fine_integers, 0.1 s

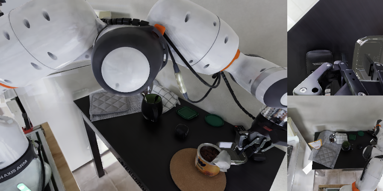R 626 -380 32, -16 14 -98, -72 66 21, 35. Camera 112 -426 507, 54 65 -54, 77 -64 0
62575,-37974,3184,12192,-27828,-2944,3486

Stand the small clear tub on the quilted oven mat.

62619,-37853,2856,12298,-27874,-2752,3530
